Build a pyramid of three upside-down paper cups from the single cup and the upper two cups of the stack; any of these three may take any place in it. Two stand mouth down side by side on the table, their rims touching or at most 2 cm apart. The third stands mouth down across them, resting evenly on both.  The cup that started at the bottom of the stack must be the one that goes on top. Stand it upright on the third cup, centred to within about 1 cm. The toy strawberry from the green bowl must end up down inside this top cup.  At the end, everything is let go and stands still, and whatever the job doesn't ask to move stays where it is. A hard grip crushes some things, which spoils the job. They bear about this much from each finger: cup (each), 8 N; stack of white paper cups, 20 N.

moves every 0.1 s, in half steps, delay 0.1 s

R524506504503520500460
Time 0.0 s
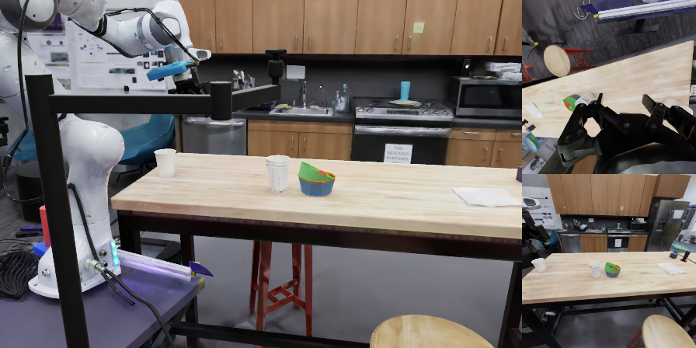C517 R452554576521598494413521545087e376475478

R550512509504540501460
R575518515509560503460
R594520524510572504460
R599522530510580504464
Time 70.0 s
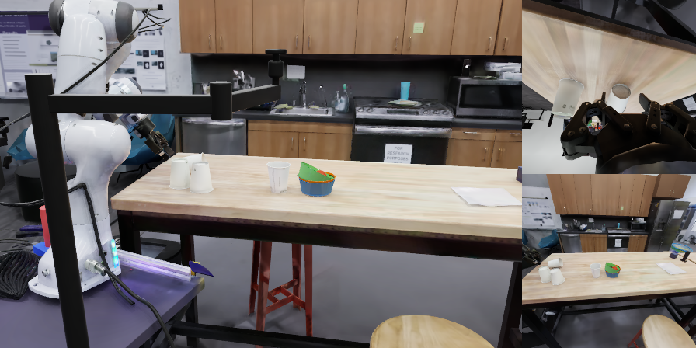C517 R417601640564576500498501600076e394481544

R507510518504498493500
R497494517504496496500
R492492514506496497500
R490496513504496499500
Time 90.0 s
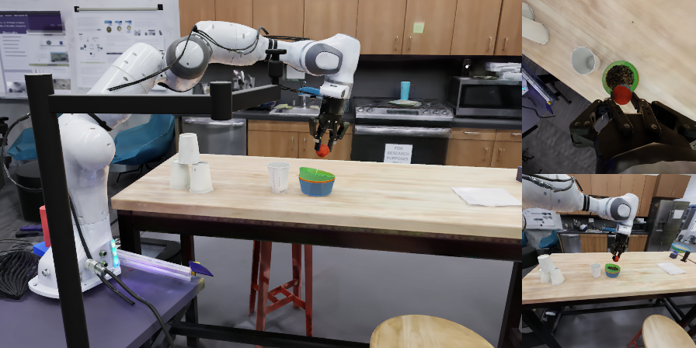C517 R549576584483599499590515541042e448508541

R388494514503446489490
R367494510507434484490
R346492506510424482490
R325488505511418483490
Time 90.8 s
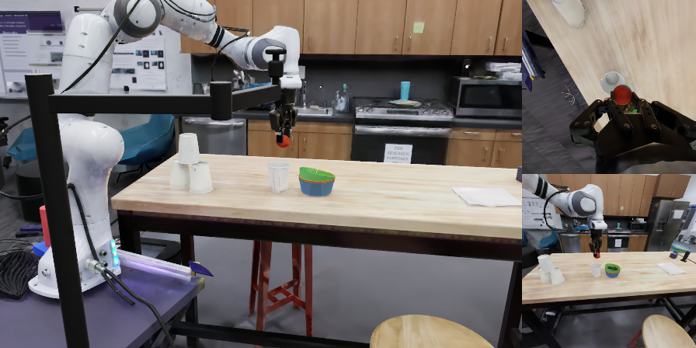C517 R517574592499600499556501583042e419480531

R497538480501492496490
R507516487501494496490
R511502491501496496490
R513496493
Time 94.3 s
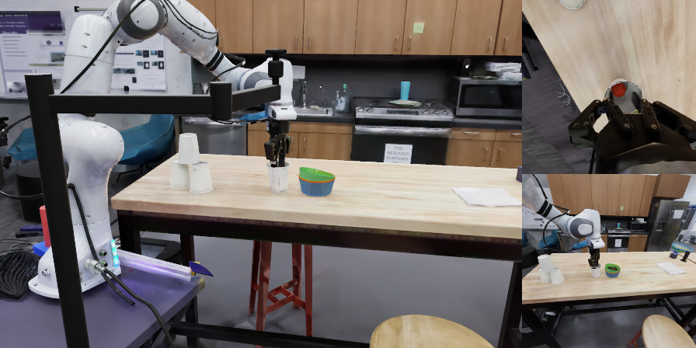C517 R514595589500600500551500586046e420481533

hold
hold
hold
hold
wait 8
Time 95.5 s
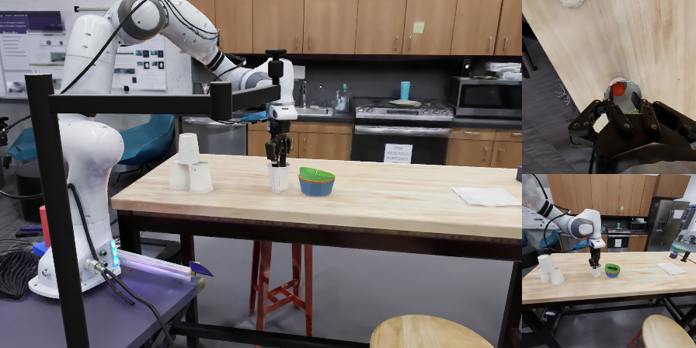C517 R515595589500600500551500586046e420482533

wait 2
R500504500
R499508499
R499516499
R499522499
R500522500
R500520500
R501516501
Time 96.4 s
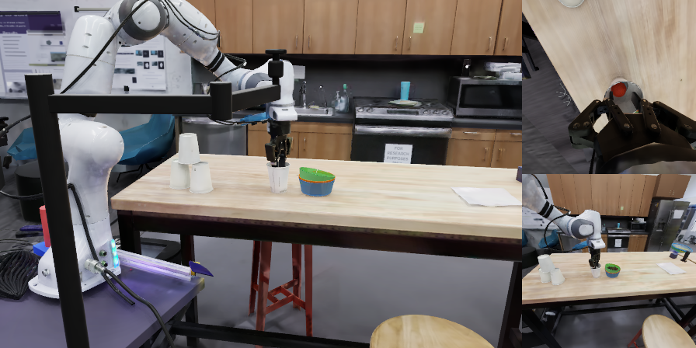C517 R515596589500600499551501586046e421482534

R501512501
R501512501
R501512501
R501512501
R501510501
R501510501
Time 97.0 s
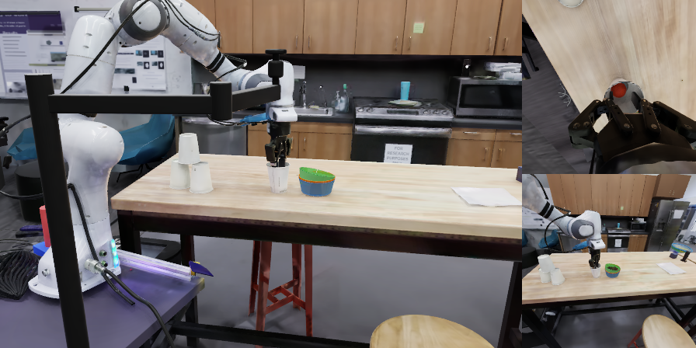C517 R515596589500600499552501586046e421482534

R500508500
R500508500
R500508500
R499506499
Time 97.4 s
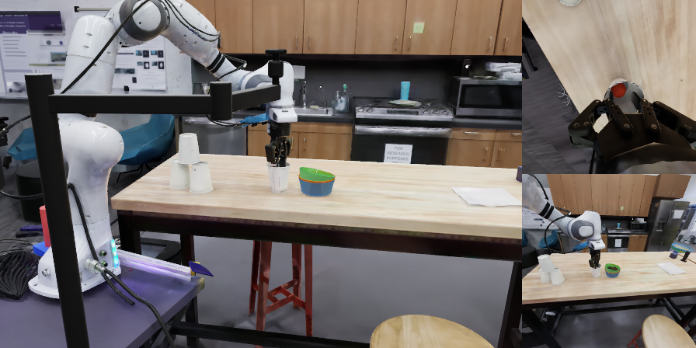C517 R515597589500600500551500586046e421482534

R497490500
R494472500
R492456500
R490438502
R490440499
R490448496
R491460492
R493470490
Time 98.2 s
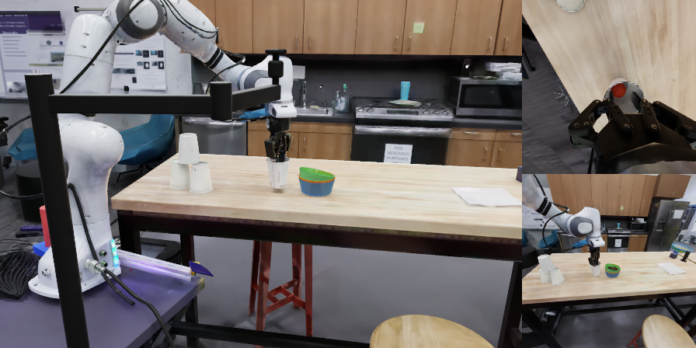C517 R514593590501600502551498586046e420481532

R493474490
R496476493
R497482497
R499490499
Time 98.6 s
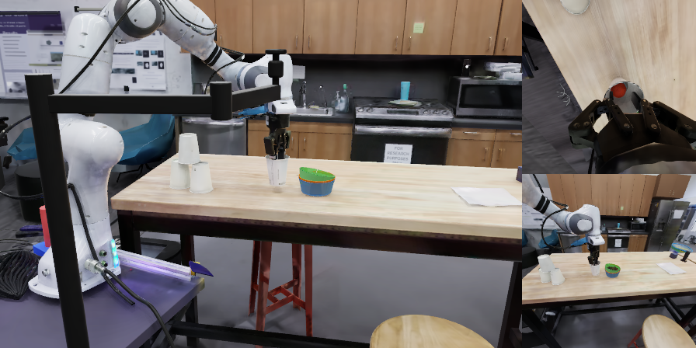C517 R514590589500600500551500586046e419480531

hold
hold
R500504503
R500504503
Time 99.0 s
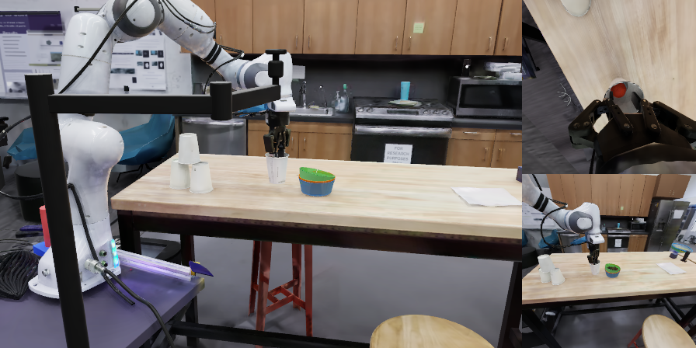C517 R513589589500600500551500586046e418480530

R501504501
R503504500
R504504499
R504504499
R504504499
R504502499
R504502499
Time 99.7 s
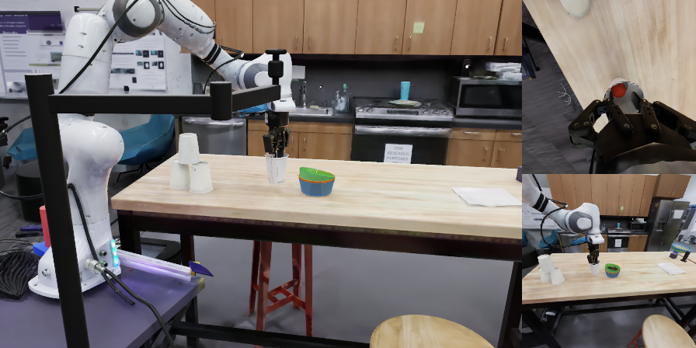C517 R513589589500600500551500586046e418480531

hold
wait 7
R473474505
R445448508
R408412511
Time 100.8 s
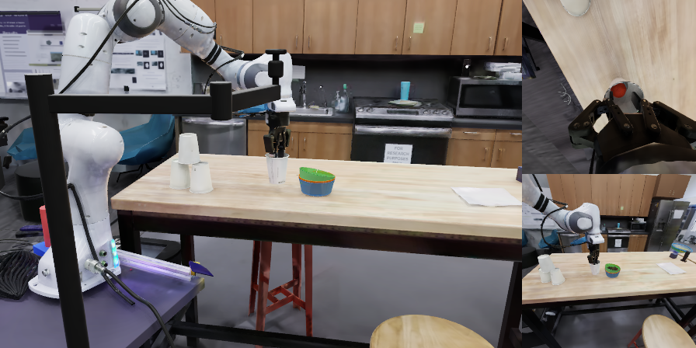C517 R513588590500600499551500586046e418479530

R376386510
R354370503
R344366499504500501500
R342368493
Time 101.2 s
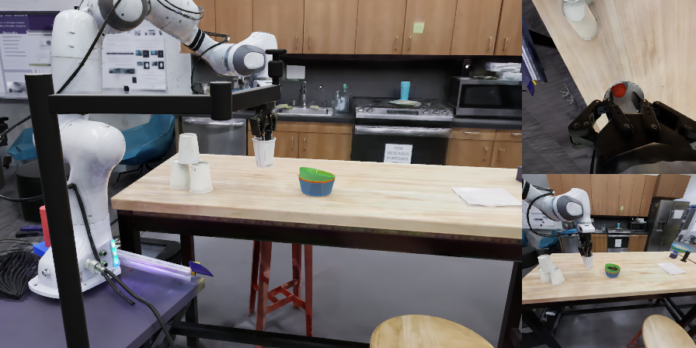C517 R501574594501600499551501586046e410475522

R343374492
R344380493504502501500
R346384495
R346392495
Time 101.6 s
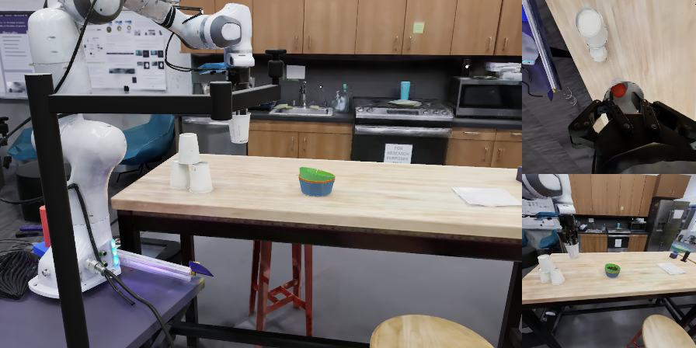C517 R480554596500600500551500586046e400471507

R344398496
R337422497
R330444499501500496500
R357492494
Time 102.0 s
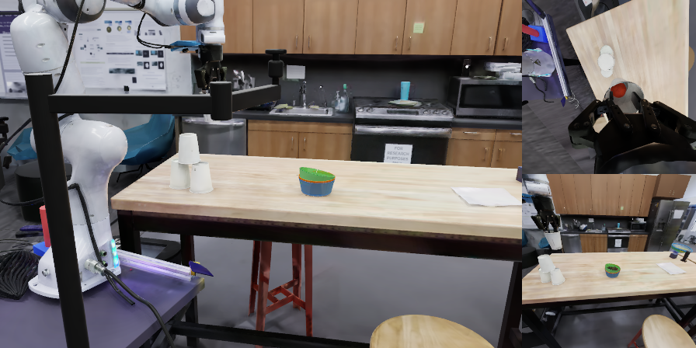C517 R458538598500600502551499586046e393470497

R387530490
R432554484
R466562486
R484554493
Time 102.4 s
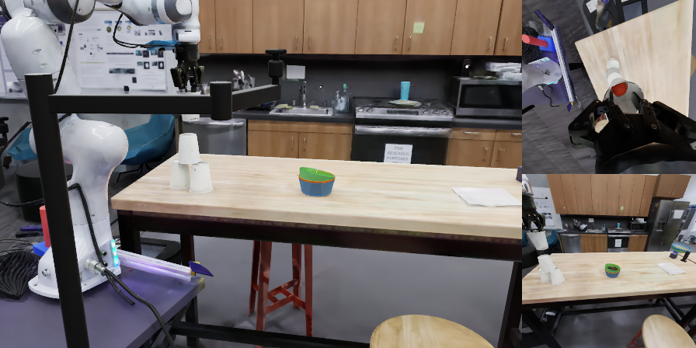C517 R442540598500600500550500587046e389471490

R490544496
R491526497506502500500
R491514497506502500500
R493506499506504500500
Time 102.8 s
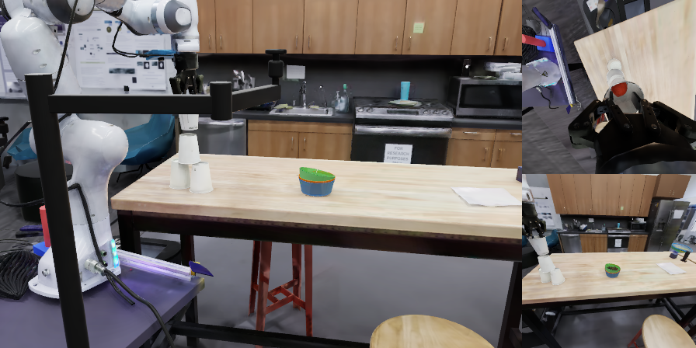C517 R442546598500600500550500587046e389471490

R493502499506504500500
R493502499507502499500
R494502497
R493502496
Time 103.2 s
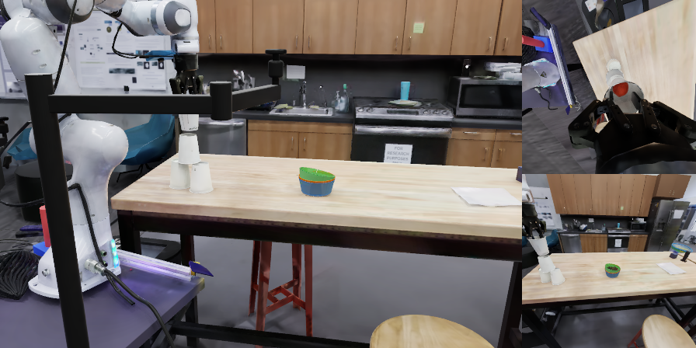C517 R442547598501600501551499586046e389471489

R494500497
hold
hold
hold
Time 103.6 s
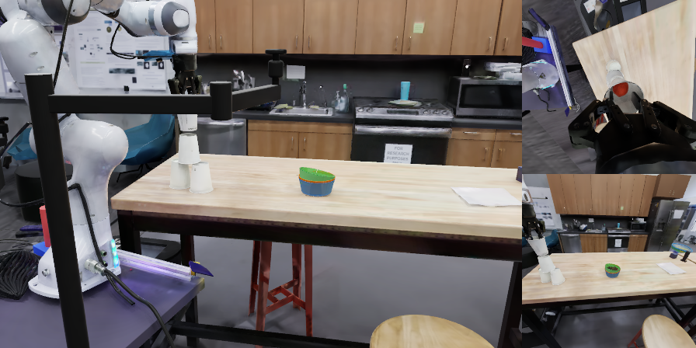C517 R441547597500600503551497586046e388471487

hold
hold
hold
hold
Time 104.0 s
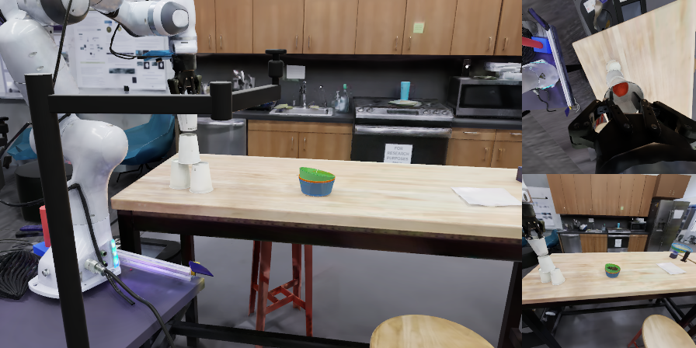C517 R441547597501600503551497586046e388471487

hold
hold
hold
hold
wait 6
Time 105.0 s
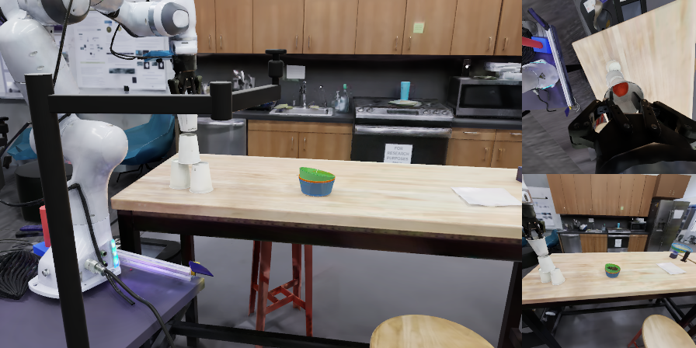C517 R441547598501600503551497586046e388471488

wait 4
R497508500496500501500
R496518504494500503500
R496524504493500504500
R497526503492500503500
R497518503494500503500
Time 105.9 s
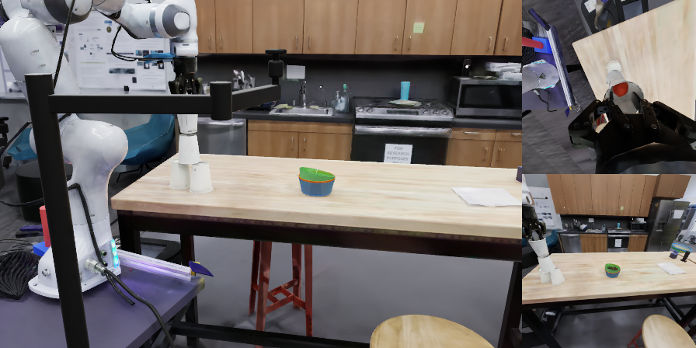C517 R441549598500600501551499586046e388471490

R497508500
hold
R496498499
R496498499499500501486
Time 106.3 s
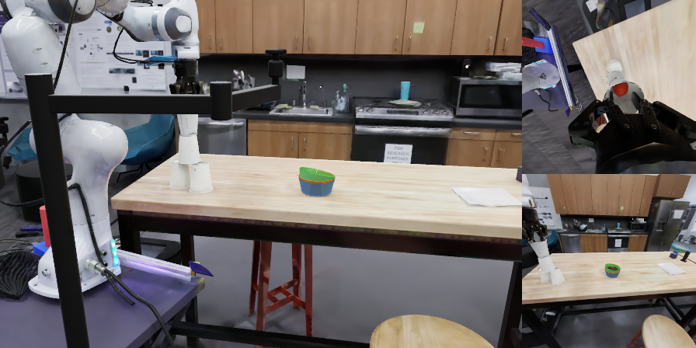C517 R441551599499600499551501586046e389471492

R497498497499500501486
R497498497499500501487
R496500496
R496500496
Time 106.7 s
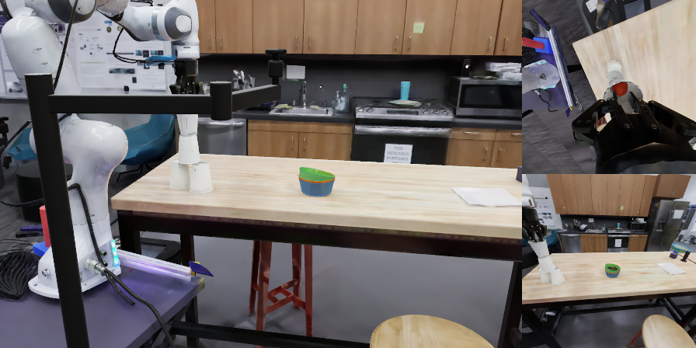C517 R441551599499600500551501586032e389471492

R500500500500500500500
R500500500
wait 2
R500472500500500500490
R500444500500500500490
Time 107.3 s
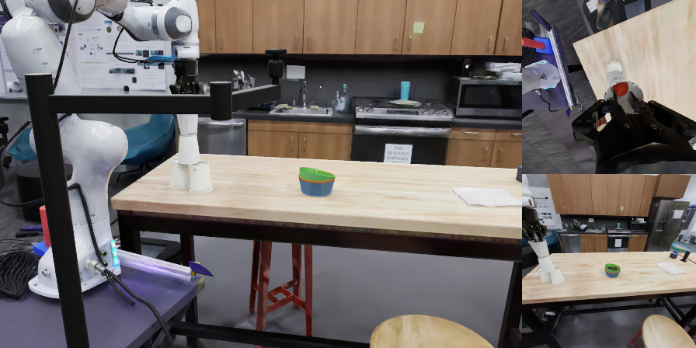C517 R441551599499600499551501586030e389471492

R500418500500500500493
R500402500
R518404479506500508500
R536412457511500517500
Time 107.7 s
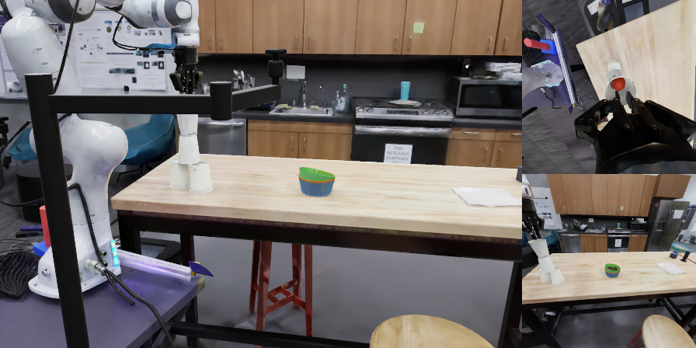C517 R441540599498600499551502586022e389471491

R570442423520500528500
R597468399527500538500
R601490391527498541540
R592498397527498538540
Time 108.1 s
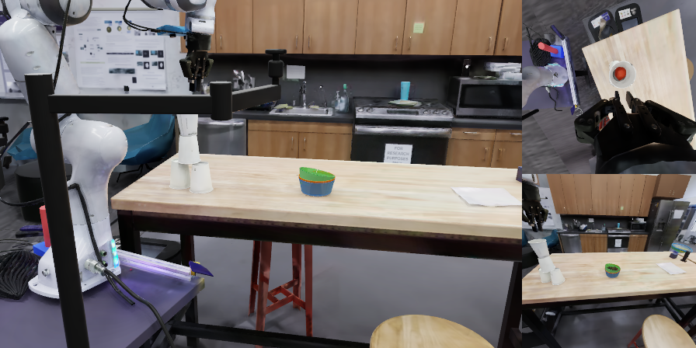C517 R451531589485598508552501585023e390471488

R556502434519498527540
R524500470511496514540
R503500494504496504540
R496502504501496501536
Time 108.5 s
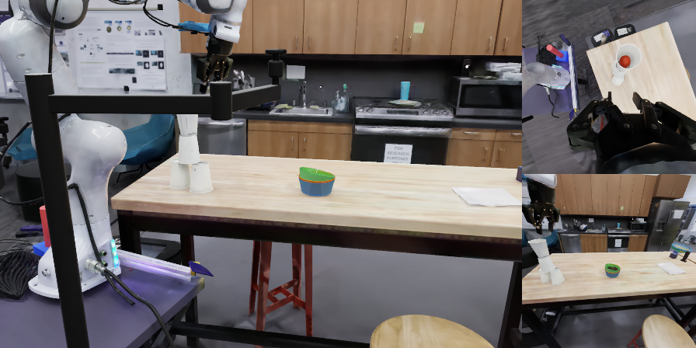C517 R460531578471594518553500585056e392472485

R497502503500496500527
R499502501500498500517
R500502503500498500508
hold
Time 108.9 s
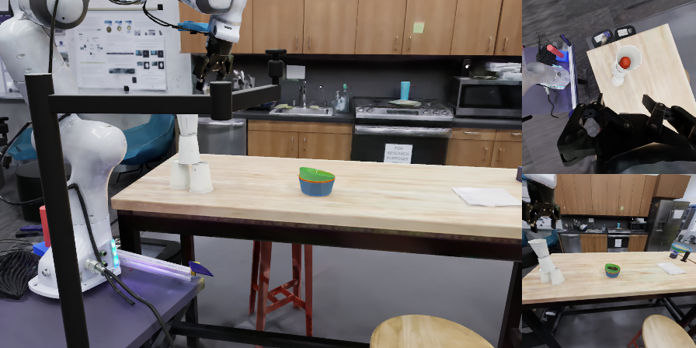C517 R460531578471594518552500586087e392472485

hold
hold
hold
hold
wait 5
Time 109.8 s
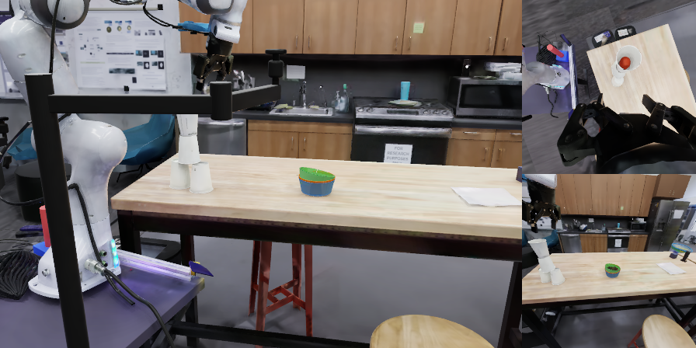C517 R460531579471594518551500586087e392472485

hold
hold
hold
hold
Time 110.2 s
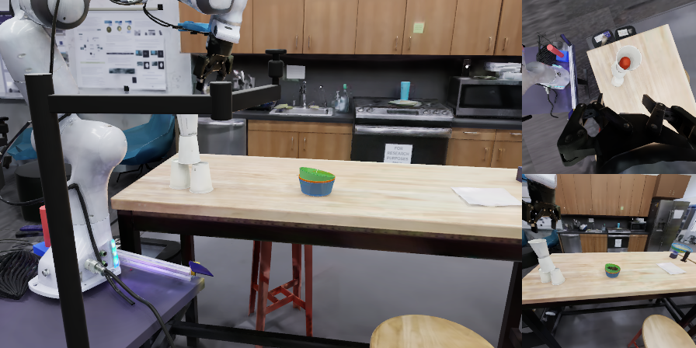C517 R460531579471594518551500586087e392472485

hold
hold
hold
hold
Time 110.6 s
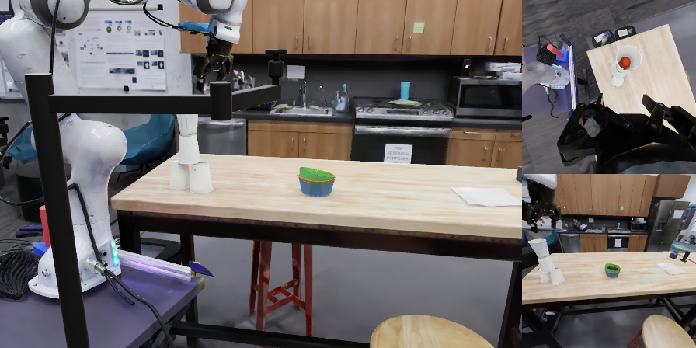C517 R460531579471594518551500586087e392472485

done
